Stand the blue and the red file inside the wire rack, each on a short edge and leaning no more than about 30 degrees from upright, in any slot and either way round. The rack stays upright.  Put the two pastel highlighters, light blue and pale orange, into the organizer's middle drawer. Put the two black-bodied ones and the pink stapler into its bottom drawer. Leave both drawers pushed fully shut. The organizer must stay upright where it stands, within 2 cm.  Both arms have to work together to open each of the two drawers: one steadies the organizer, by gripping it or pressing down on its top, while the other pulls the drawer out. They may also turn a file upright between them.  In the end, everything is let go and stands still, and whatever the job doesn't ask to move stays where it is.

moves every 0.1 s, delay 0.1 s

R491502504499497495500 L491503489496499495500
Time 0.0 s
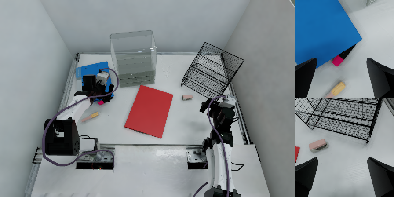C561 R590706355515532593596519478090 L432715378514573567594511469090

R482504508497494490500 L481506478493498490500
R478505510496493488500 L477508471491498487500
R476502511497493483494 L480507463491500483500
R478496512499495481494 L489507457490502479500
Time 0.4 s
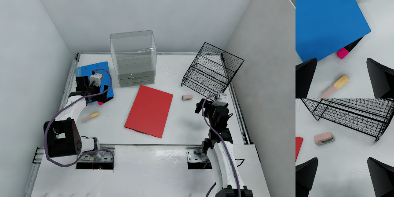C561 R582711356507540592599510488089 L423716373514576563597501476090

R484489512503497483500 L498506464492504481500
R482484512504497482500 L504504463493503478493
R479477513505497482500 L509502462494503476493
R482474513506498486500 L511501469496503479495
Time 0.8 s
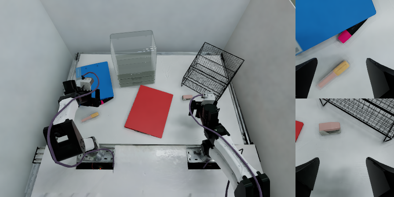C561 R572715357504545589600492500085 L418718363526578558596483480084

R476472512506496486494 L512498470497501478500
R475472510507497485494 L517496471498502475500
R478473509507497488500 L517496475499502478500
R471473507507495487500 L516494475499500476495
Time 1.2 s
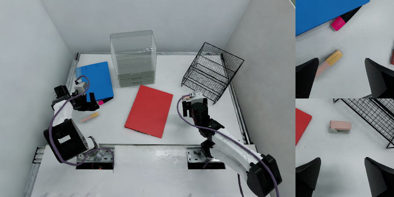C561 R561713357499547588597477513079 L416718356536574556593466486084

R472476505506496485500 L522494476499500474495
R475476504506497488500 L521495480499501477500
R470476502506495487494 L522496479498499475500
R472478500506496486494 L525496480497499473500
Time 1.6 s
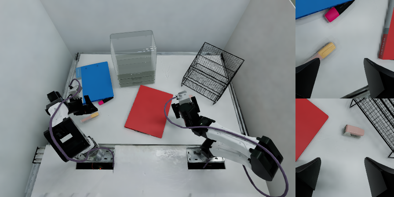C561 R552712357498547588591465521078 L418717351545569556587452489079

R476482499505496486500 L523496483498499476500
R471483495505494485500 L526496483496498474495
R472483493506495484500 L529496484495499474495
R474483494506495486500 L527496486496499476500
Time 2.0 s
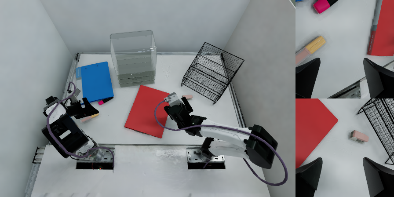C561 R542711354496547588582452530074 L422717347555563555578437494075

R470484491507494485494 L531495489494498475500
R472484491507494485494 L534492492493498474500
R474484491507495486495 L533491495494498476500
R471484489507494486500 L538486499492498474495
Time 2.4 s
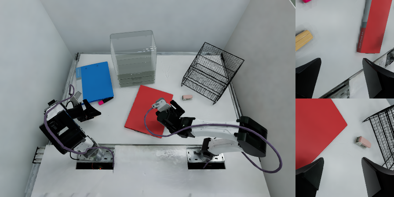C561 R530711350491546588570440538068 L427718344563557552567426500075

R471485487508494485500 L542482502491498473495
R473486488508494486500 L539480504492498475500
R471487485508493485495 L539477506491498474500
R472488484509493484495 L539474508491499474500
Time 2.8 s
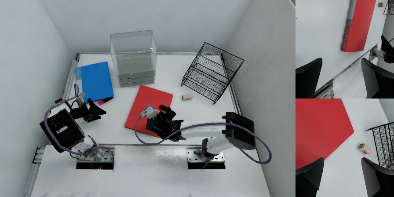C561 R521711345488545589557430543067 L436716345573550547554416507070

R473487485509494486500 L537474507492499476500
R471489483509493485500 L537472505491501476500
R472490483509493484500 L537471503490502476500
R474489484509493486500 L534471502491503478500
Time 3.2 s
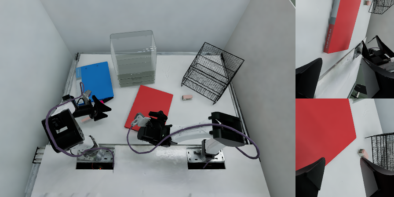C561 R510712339485544589542422546063 L446711346581542540540410515070

R471492481509492485500 L533471500490504479500
R472493480509492484500 L531472498489504480500
R473493482509493485500 L528474497490505482500
R471496481509492484500 L526475496491505483500
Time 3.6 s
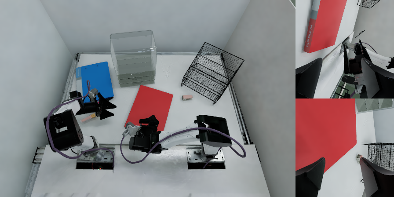C561 R500714332481543588526416547063 L455707347588536532529407523070

R472498481509492483500 L523476495492505484500
R474497482508493484500 L520478496493504486500
R472501482508493484500 L518479495494504487500
R473504484507493483500 L517480494494504487500
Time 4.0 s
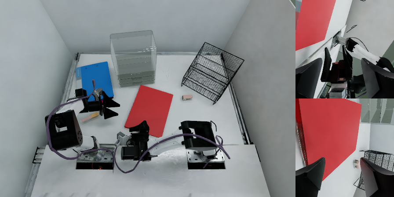C561 R490718325480544587509412547063 L460704346591531526523407530070

R479501489507494486500 L513482494496504489500
R479504493507495488500 L512484493496504489500
R480505497506496490500 L510485494497504490500
R481501499506498494500 L509486494498503491500
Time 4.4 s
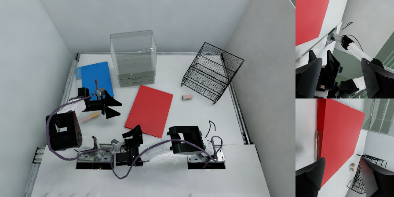C561 R484724322480545587496411545063 L463702346593529523520408533070

R482503502505498496500 L508487494498503491500
R485501504505499498500 L506488495499503492500
R485499505505500500500 L506488494499503492500
R483498506505500502500 L505489494499503493500
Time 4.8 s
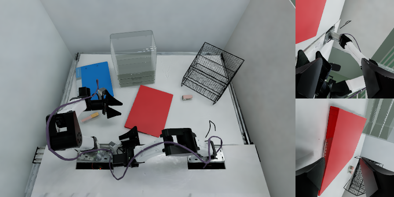C561 R480728322480545587490411544063 L464701346594527522519408534070

R485497507505501502500 L505489494499503493500
R486495508505501502500 L505489494499502493500
R488493508505501503500 L505489494499502493500
R489492508505501503500 L504491495499502494500
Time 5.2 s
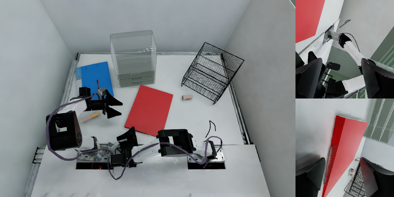C561 R477731323480545587489411543063 L464700346594526521517408535070

R490491508505501503500 L503493496500502495500
R490493509505501502500 L501496497500501497500
R490493510505502502500 L501498498
R491492509504502502500
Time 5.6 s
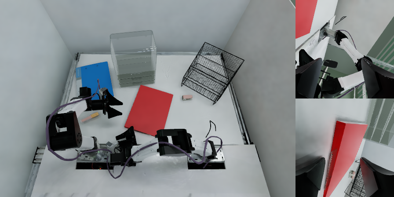C561 R475732324479544587490410543063 L465698345596521520514407534070

R492489506504502502500 L500502499
R494488504504501502500
R495488503504501502500
R496489503504501502500
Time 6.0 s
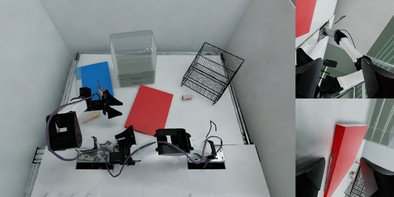C561 R474732325479544587490410543063 L465698345596521520513407534070

R496489503504501502500
R496490503504501502500
R497491503504501502500
R499493503503501501500
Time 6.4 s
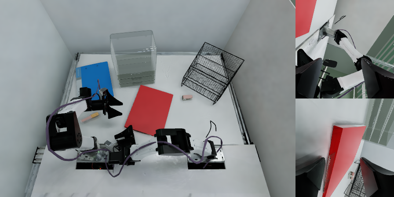C561 R473731325479542588491409541063 L465698345596521520513407534070

R500496502
R501498501
hold
hold
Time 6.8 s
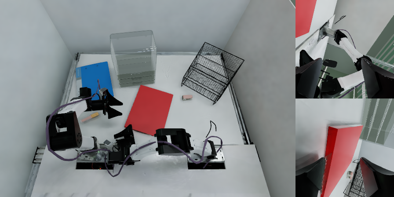C561 R473729326479540589492408539063 L465698345596521520513407534070

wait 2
R499502504
R498502508501500500500
R497503511502500500500
R496503513503500501500
R497504513503500501500
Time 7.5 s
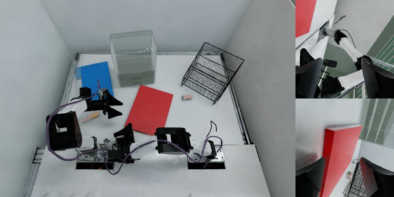C561 R472729329480539590493408538063 L465698345596521520513407534070

R498506513504499500500
R500508512503499499500
R502509510503499498500
R503510506502499497500
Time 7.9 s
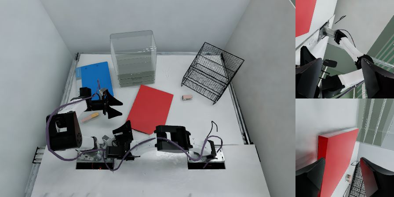C561 R470728332478536591496407536063 L465698345596521520513407534070

R505510506501500497500
R507512504500500496500
R509513503499501496500
R509514502498501496486
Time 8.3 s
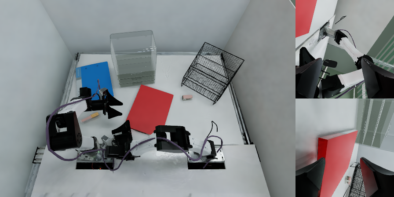C561 R469728332477535591496406535063 L465698345596521520514407534070

R509514501497501496486
R510515500497501496475
R508514497496500497485
R506513495496500497476
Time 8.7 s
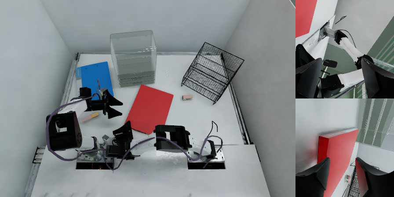C561 R471729333479536591494407536036 L465698345596522520514407534070

R505514494495499497485
R504513495495499498476
R502512495495499499486
R501512495495499499483
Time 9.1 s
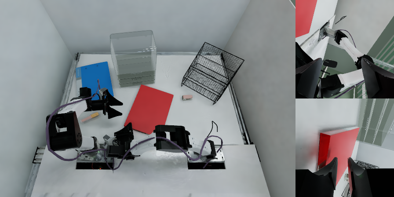C561 R472729333481537591493407536007 L465698345596522520514407534070

R501511495495499499493
R500511496496499499500
R499510496496499500500
R499509496496499500500
